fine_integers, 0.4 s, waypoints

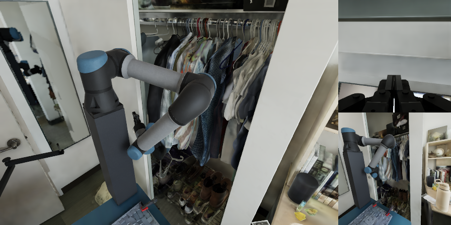R 245 166 385, 28 91 30, 9 28 -96, 1. Camera -233 -721 996, 57 64 -52, 75 -67 0
24500,16563,38532,-12607,1906,-2573,109

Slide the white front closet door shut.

24755,18474,43353,-12140,1880,-2736,43
